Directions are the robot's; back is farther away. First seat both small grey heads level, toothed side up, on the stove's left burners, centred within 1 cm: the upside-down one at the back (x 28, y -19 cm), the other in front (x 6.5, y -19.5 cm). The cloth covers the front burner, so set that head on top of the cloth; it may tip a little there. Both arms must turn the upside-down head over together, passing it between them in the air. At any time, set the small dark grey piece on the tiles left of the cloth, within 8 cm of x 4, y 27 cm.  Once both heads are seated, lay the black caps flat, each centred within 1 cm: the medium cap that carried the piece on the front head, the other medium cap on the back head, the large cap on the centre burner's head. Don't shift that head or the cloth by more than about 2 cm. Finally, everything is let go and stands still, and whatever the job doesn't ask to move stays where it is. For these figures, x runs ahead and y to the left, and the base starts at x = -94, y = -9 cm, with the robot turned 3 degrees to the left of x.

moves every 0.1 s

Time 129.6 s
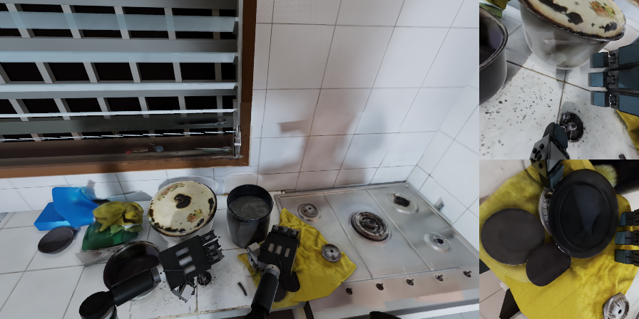C537 R529700360498600493412495452112e567639268 L467690345470589534537478590067e414644237 E500537

R500500501500500500495
R500500501500500500489
R501500501500499500495
R501500502500500500489
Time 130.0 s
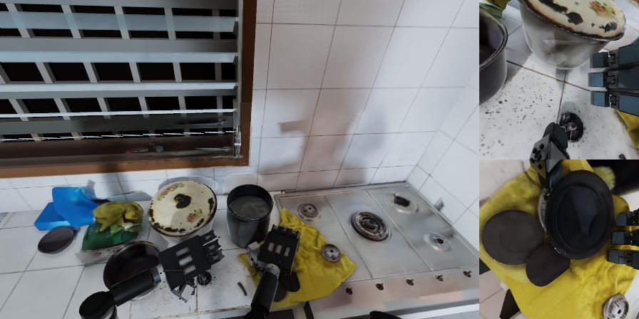C537 R529700360498600494412495452094e567639269 L467690345470589534537478590067e414644237 E500537

R501499503500500500489
R501498503
R500498503500500500491
R502499504500500500492
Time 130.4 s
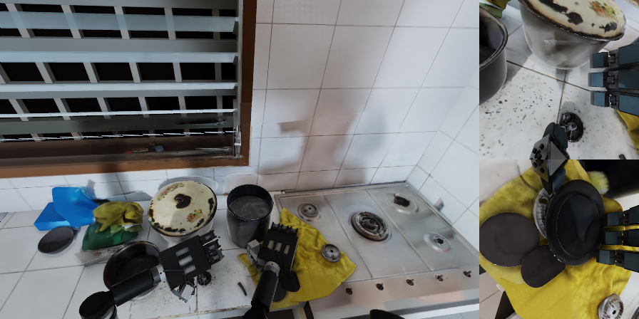C537 R529698361498600494412495452079e567639269 L467690345470589534537478590067e414644237 E500537

R502499504
R502498503
R501497502
R503492502
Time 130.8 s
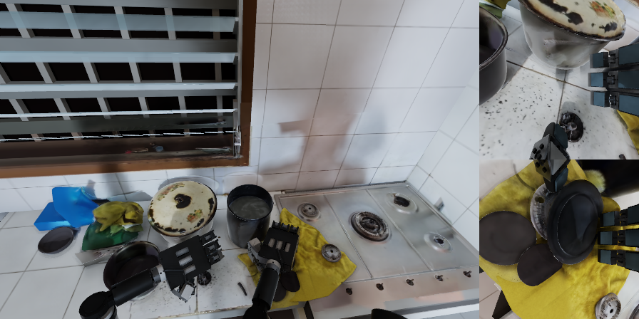C537 R530697362498600494413495452081e568640269 L467690345470589534537478590067e414644237 E500537

R505488500
R507488500
R507488500
R506488500
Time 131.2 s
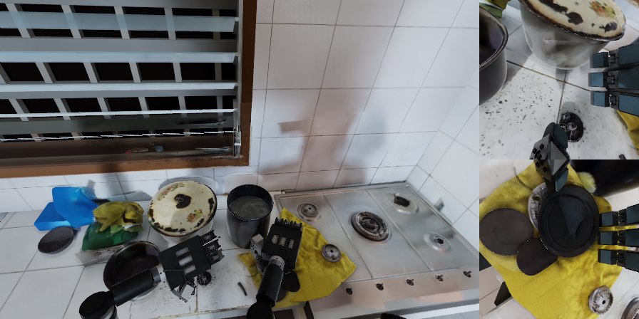C537 R532692362498600493413495451081e572642268 L467690345470589534537478590067e414644237 E500537

R500500500
R500500500
R501496500
hold
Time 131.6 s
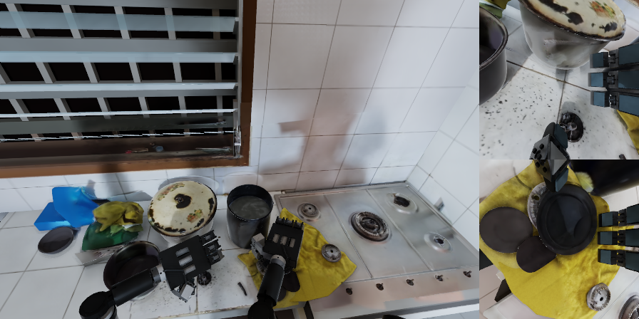C537 R532692362498600493413495452081e573642268 L467690345470589534537478590067e414644237 E500537

hold
hold
hold
R500501498498499500536
R500501496496497501536
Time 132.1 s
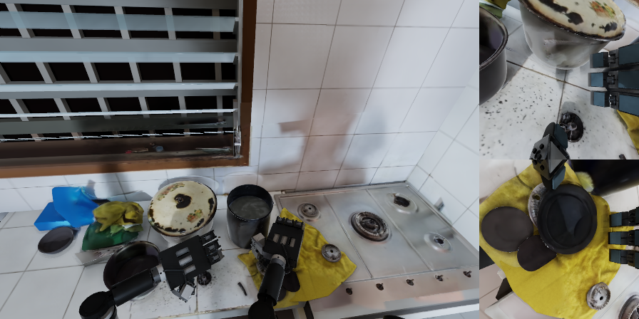C537 R532691362498600492413495452106e573642268 L467690345470589534537478590067e414644237 E500537

R501502496495497502509
R501504496495498501500
R500505497494496502500
R500505497492495503500
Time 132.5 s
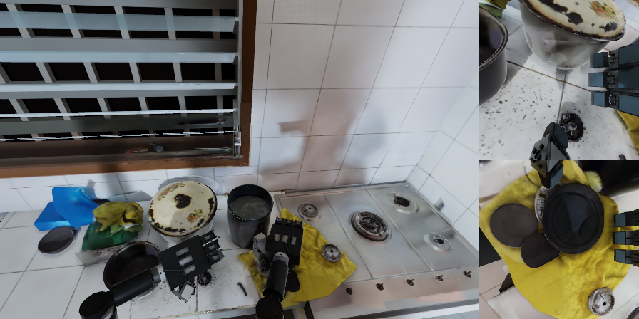C537 R532693360496598482416487447114e577644266 L467690345470589534537478590067e414644237 E500537

R501508499495497501500
R500510500
R500509500
R500506500
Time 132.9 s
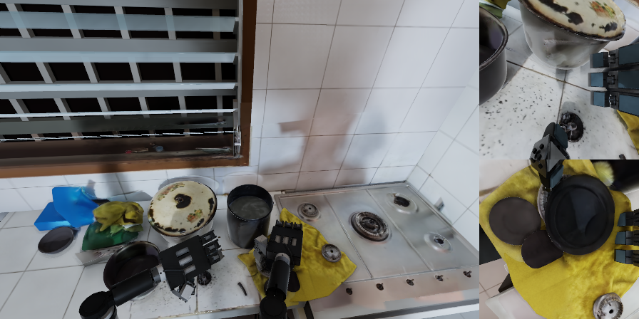C537 R533697359496598479417485446114e579645266 L467690345470589534537478590067e414644237 E500537

R499503497501499500500
R498501495501497500500
R499501495501497500500
R499501495501497500500
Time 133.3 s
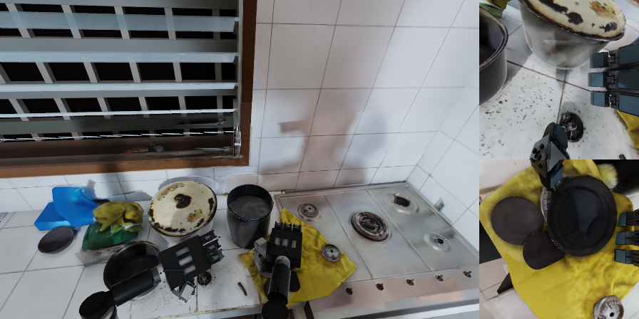C537 R532697358496598480419486443114e580645265 L467690345470589534537478590067e414644237 E500537

R499501496
R499502496501497500500
R499502496502496499500
R500502496503497499500
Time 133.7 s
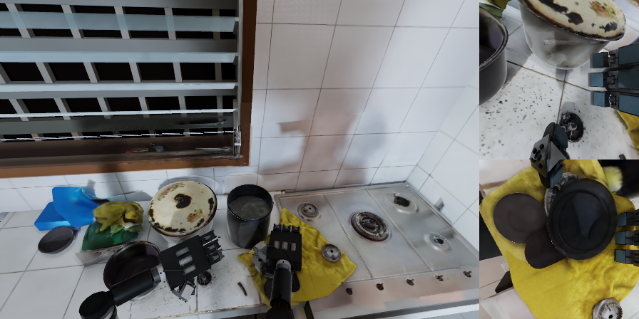C537 R532698356498598482421488439114e583647264 L467690345470589534537478590067e414644237 E500537

R500502497503497500500
R500502498502497499500
R500502498502497499500
R500501498
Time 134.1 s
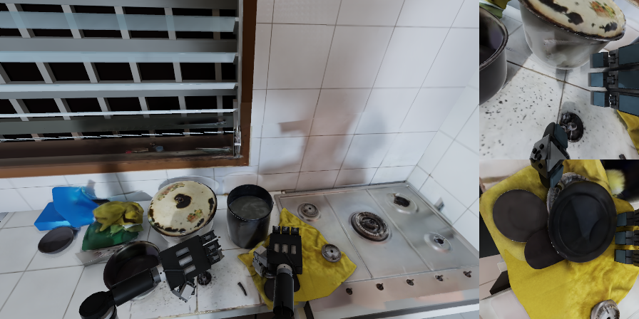C537 R532699355499599486424490436114e586647263 L467690345470589534537478590067e414644237 E500537

R501502498501498499500
R500502498502497500500
R500502498502498500500
R500502498502498499500
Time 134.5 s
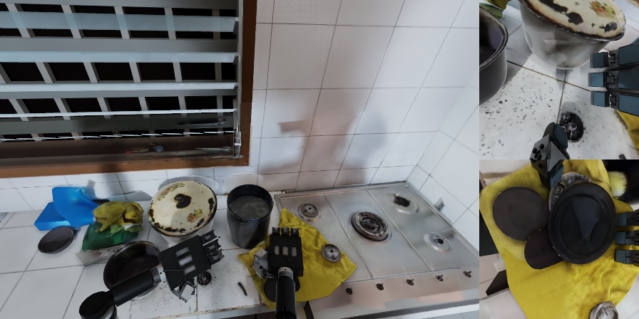C537 R531699354500599488426492433114e588648262 L467690345470589534537478590067e414644237 E500537

R500501499503497499500
R501502499503498500500
R501502499502498500500
R500502498502497499500
